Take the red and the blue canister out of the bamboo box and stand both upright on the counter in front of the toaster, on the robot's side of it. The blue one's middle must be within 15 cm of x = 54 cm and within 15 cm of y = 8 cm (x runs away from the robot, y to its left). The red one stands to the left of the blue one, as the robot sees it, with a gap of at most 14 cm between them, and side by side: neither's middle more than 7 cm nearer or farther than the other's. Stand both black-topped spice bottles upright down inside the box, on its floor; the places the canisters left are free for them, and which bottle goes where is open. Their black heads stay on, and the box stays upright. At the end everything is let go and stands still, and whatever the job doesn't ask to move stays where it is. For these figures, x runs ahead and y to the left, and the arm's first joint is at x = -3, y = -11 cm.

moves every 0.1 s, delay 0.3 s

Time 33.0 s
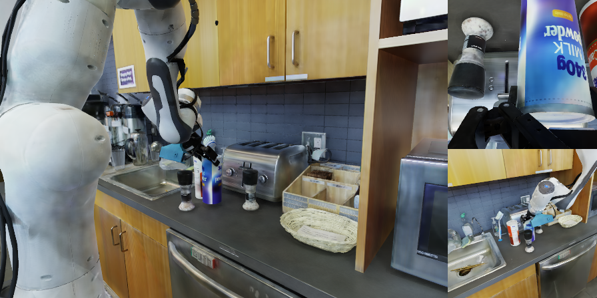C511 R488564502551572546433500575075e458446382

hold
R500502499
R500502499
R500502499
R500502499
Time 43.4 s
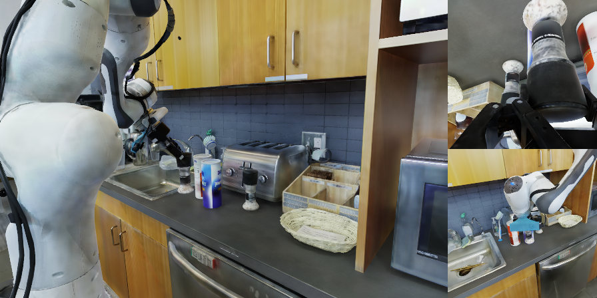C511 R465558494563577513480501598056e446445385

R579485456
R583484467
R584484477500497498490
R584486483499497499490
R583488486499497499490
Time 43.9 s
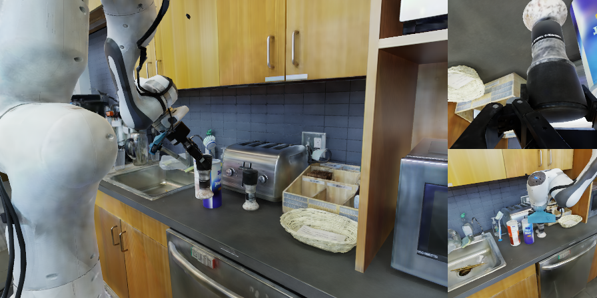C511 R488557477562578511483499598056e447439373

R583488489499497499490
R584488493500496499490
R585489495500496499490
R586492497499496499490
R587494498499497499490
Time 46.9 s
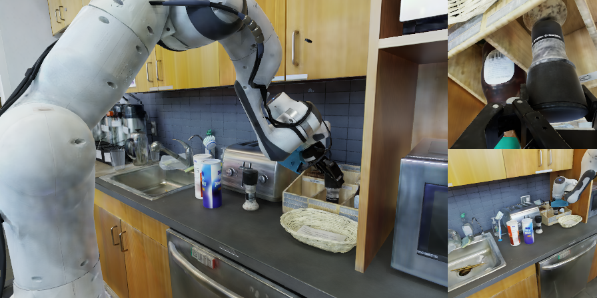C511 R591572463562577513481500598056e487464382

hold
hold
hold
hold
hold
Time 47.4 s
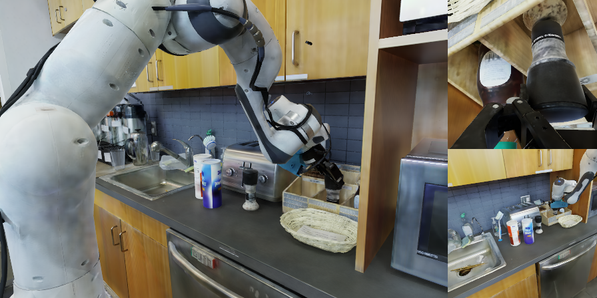C511 R592573464563576513480500598056e487465384

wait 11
R499500499500500501531
R499500499500500501531
R499500499500500501531
R499499499500500501524
R492491498500500501515
R486482497500500501506
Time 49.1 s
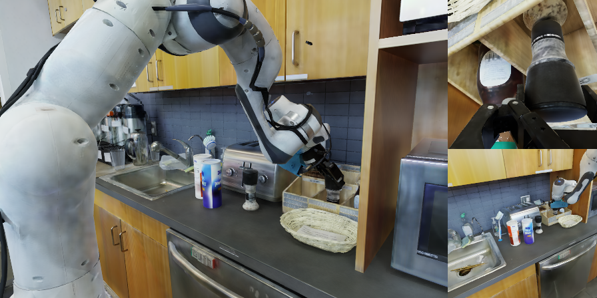C511 R592573464563576513480500598067e487465384

R473468495
R462456493
R445457496499496501500
R432462498497491500500
R420477504496486500500
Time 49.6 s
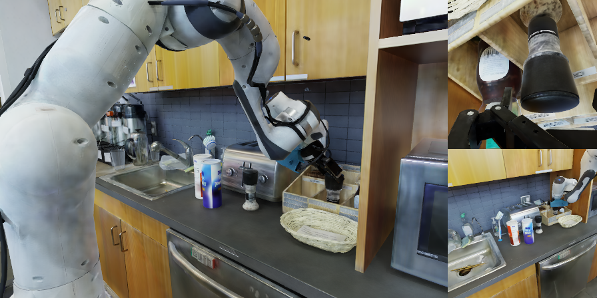C511 R590569465563576514480498598086e485462382

R414488510496482500500
R412496514498480500500
R413499515499480500500
R415499516499480500500
R416497517499480500500
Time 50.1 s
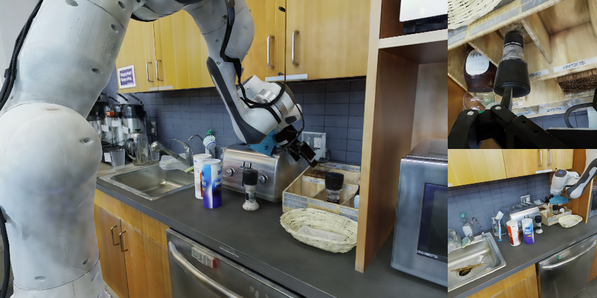C511 R566558470560576523465499594086e473450377

R419496518500480499500
R422495519500481499500
R432495516500484499500
R442495514500486499500
R457495509500490499500
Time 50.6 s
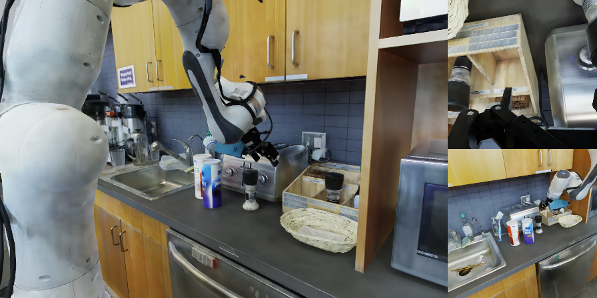C511 R535559479551577538441500580086e465444375

R470496506501492499500
R483496502501496499500
R492496500
R496496500
R497495500
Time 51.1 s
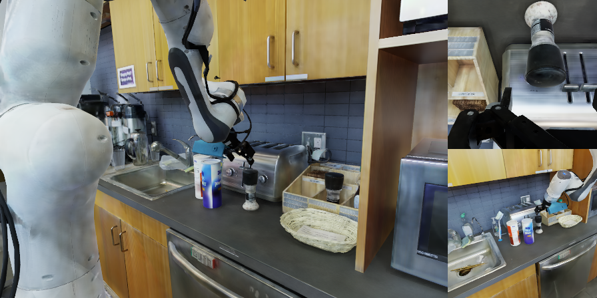C511 R516559484544577546428500570086e460442374

R497495500
R497495500
R497496500
R498497500
hold
hold
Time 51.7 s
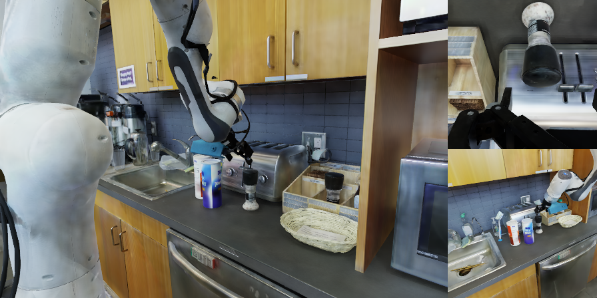C511 R515559484544577547428500569086e460442374

R502501499
R502501499
R502501499
hold
hold
hold
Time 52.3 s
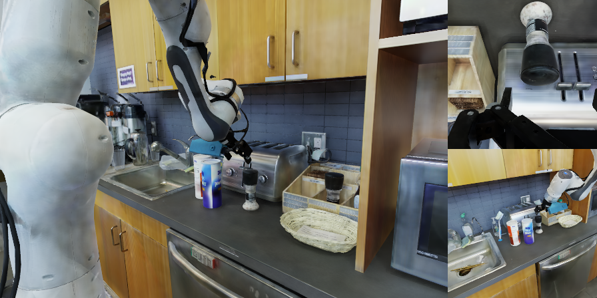C511 R514558484544576547428500569086e459442373

hold
R506513508
R512524515
R513527517
R518534523
R520537527
R521537528
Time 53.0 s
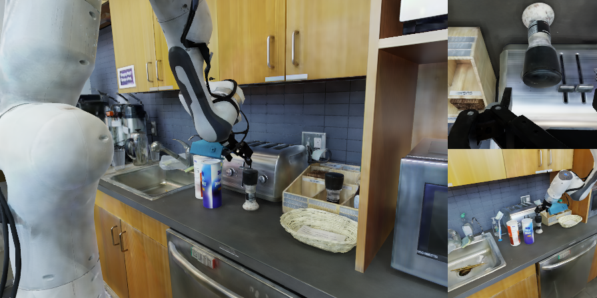C511 R515560484545576547428500569086e460443375

R521535528
R519530524
R517524521
R513517516
R511512512
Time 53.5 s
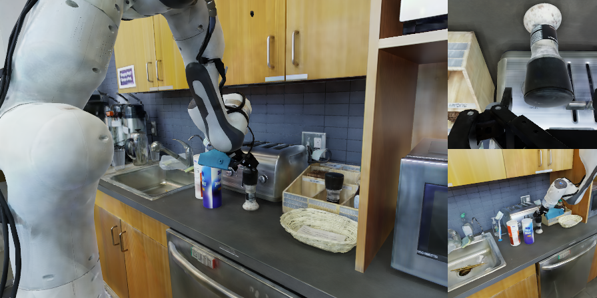C511 R521570489545577546428501569086e466449383

R508508509
R507506507
R505505506
R505505506
R505506505500500501460
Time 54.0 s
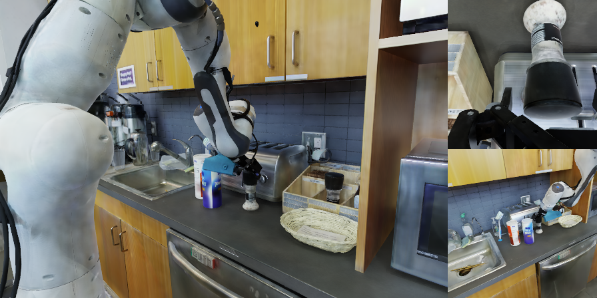C511 R523575492545576546428501569086e469453387

R505506505500500501460
R504506504500500501460
R503505503500500501460
R501503502500499501460
R499501501500499501460
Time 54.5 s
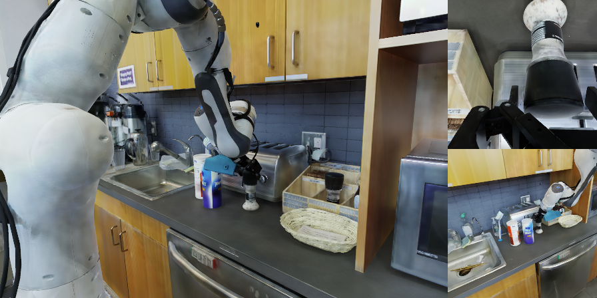C511 R524575493545576546428501569069e470454387

R498494500500499501460
R497486500500499501460
R497471500
R497456499
R497446497
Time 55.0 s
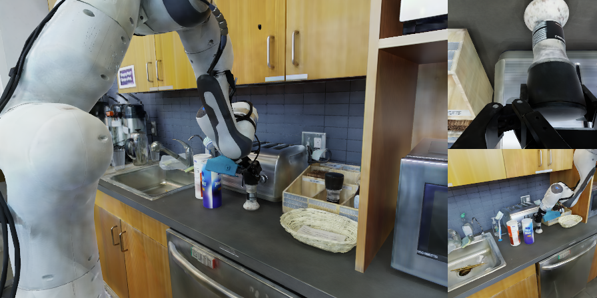C511 R526576494545576546428500570056e471455388

R497441493
R495453489
R494468487
R494482486
R495489488
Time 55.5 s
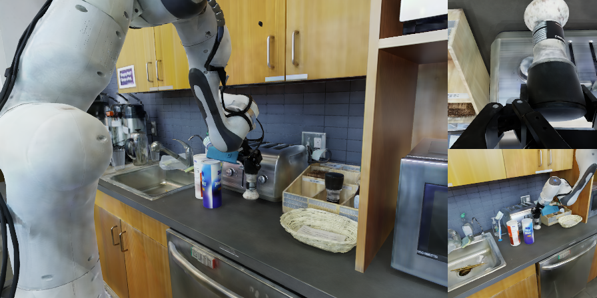C511 R526565497544577547428498570056e469452385

R496490490
R497489492
R498490494
R499493496
R500497498
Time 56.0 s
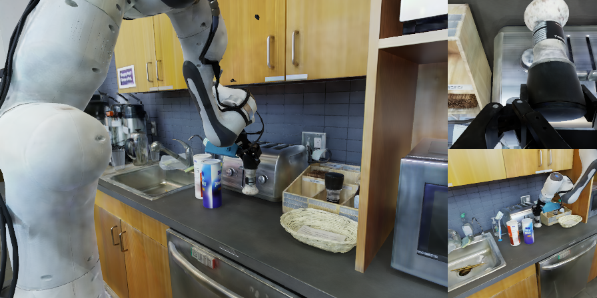C511 R525561495543577547427499569056e467449381

hold
R502502501
R502503502
R501502503
R501502503
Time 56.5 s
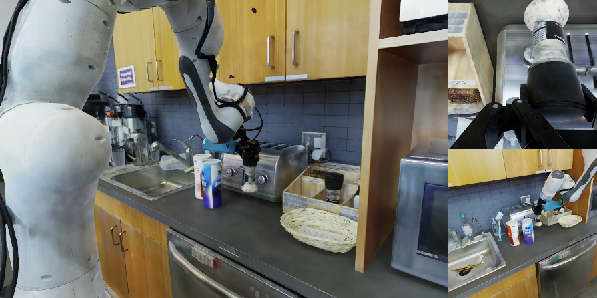C511 R525558493544576547427500569056e465447379

R501502503
R501502503
R501502503
R501502503
R501501503
R501500503
R501500503
R500500502
R500500502
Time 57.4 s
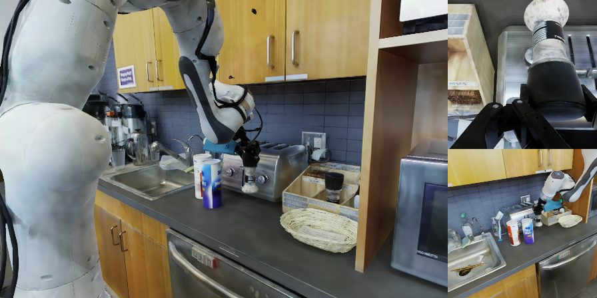C511 R525559493544577546428500569056e465447379

hold
hold
hold
hold
R499493490500504500490
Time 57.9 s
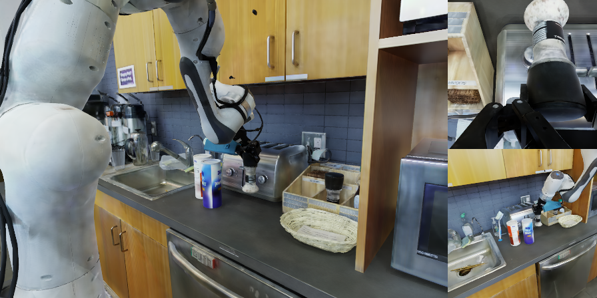C511 R525559494544577547428500569056e465447380

R499486480500508500490
R512476466500515500490
R524467454500521500490
R546465454500523500490
R563467457499523499490
R576475466499522499490
R583482476499521500490
R579489486499520500490
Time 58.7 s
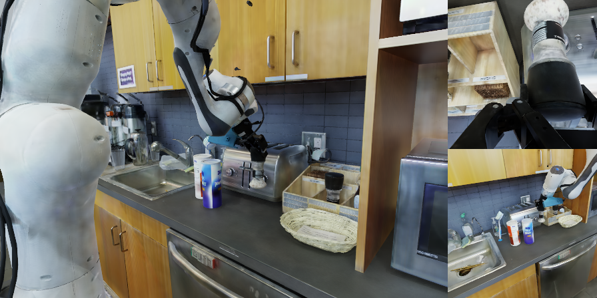C511 R532553488551577539440499580056e463444376

R575497494499518500490
R558514500499513500490
R544529503499509500490
R527543503499505500490
R517550503500503500490
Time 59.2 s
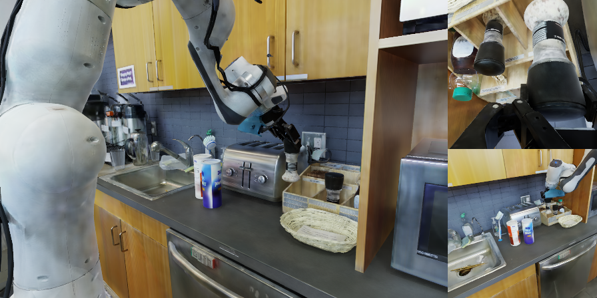C511 R562544477560577522466499594056e468446376

R510553504
R506553505
R505544505
R505536505
R505524505502501498490
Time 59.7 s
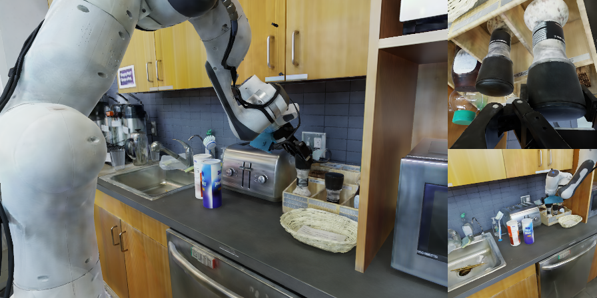C511 R570561477560578518471501596056e475454383

R505517504502501498490
R504508503502501498490
R504503502502501498490
R502503501
R502503500
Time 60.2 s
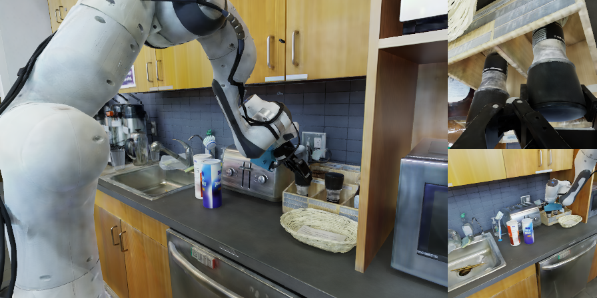C511 R570573478560578517471501596056e478461388

R502503500
R502503500
R501503500
R501503500
R500503500
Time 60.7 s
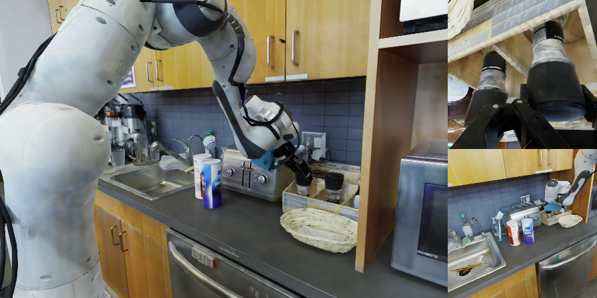C511 R571573478561577518472500596056e478461389

R500503500
R499503499
R499503499
R499503499500500500531
R499502499500500500531
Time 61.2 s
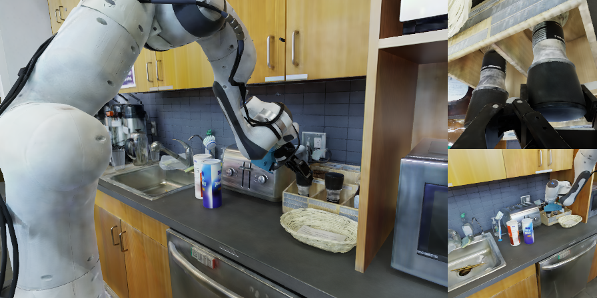C511 R571573478562577518472500596056e478461390

R499502499500500500531
R500500500500500500524
R493486498500500500515
R486474496500500500506
R472456491
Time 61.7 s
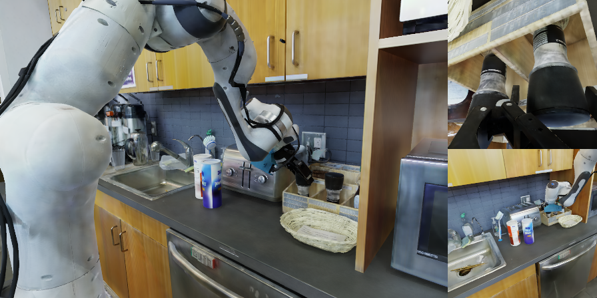C511 R571575478561577518472500596076e478461390

R459442485
R452437479
R449437474497501501500
R456450472496500501500
R464463473495500501500
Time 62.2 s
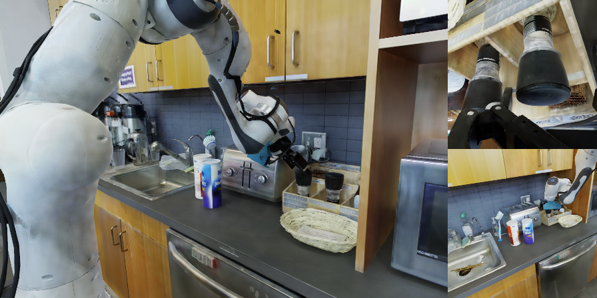C511 R567566480562576521471497596086e474457387

R475480475495500501500
R483491480495500502500
R488497484495500502500
R491498487495500501500
R492497488495500501500
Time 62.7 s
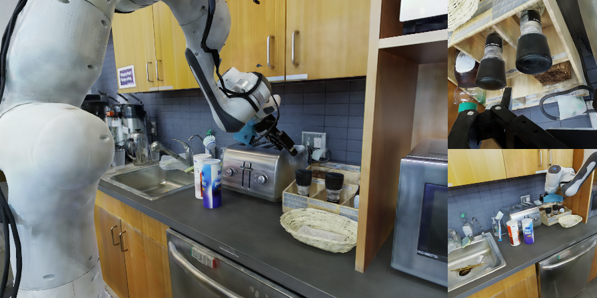C511 R556550476563575521472496596086e465446378

R492496489496500501500
R493496491497500501500
R495496493
R498497494
R500499497
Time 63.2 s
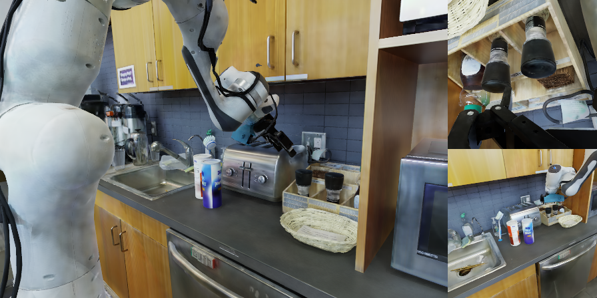C511 R554550474562576519472499596086e464445377

R502501499
R502501501
R502502502
R501501503
R501501503
